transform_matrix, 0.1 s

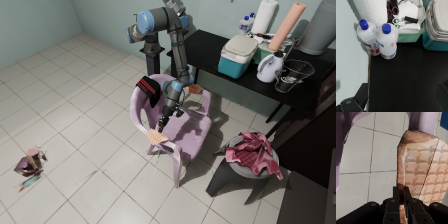R 532 -787 -95, 6 -67 -74, 11 -73 67, 9. L 382 260 433, 50 -1 -87, -3 -100 0, 88. Camera 899 -1224 802, -36 51 -78, 81 58 1
right matrix: 0.992 0.113 0.063 0.532 0.126 -0.733 -0.669 -0.787 -0.029 0.671 -0.741 -0.095; gripper: 0.009
left matrix: 0.865 -0.025 0.501 0.382 -0.023 -1.000 -0.012 0.260 0.502 -0.001 -0.865 0.433; gripper: 0.088

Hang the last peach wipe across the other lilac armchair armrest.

right matrix: 0.992 0.108 0.069 0.533 0.126 -0.722 -0.680 -0.789 -0.024 0.683 -0.730 -0.097; gripper: 0.000
